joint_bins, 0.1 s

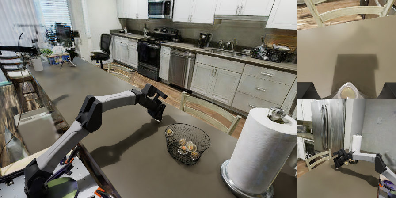R joints 2 149 141 -34 10 9, 648 -6 20, 73 -16 -66, -21 -98 0, 36. Camera 74 -534 578, 59 65 -48, 75 -66 3

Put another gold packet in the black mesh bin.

129 126 124 131 129 130 120
